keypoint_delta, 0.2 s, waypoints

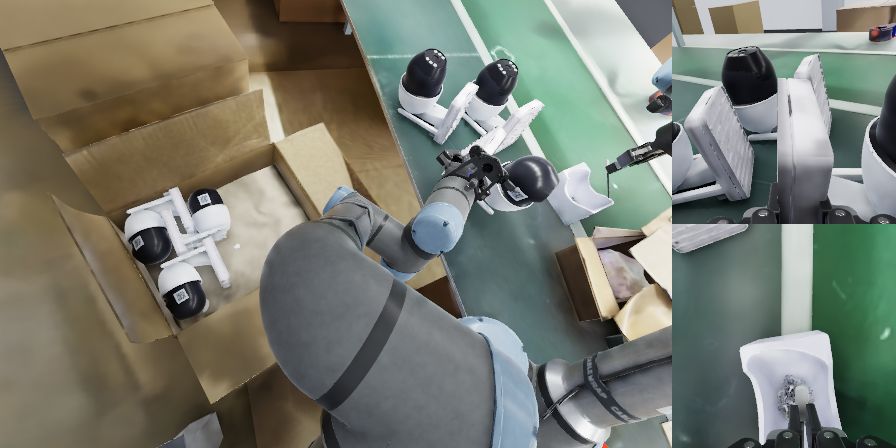R 820 577 449, -8 100 5, 95 7 29, 8. L 439 597 428, 56 38 74, 76 12 -64, 25. Camera 736, 19 91 38, 98 -21 0

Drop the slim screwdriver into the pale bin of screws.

R499500500508500501493499497 L501499500481496518519502486
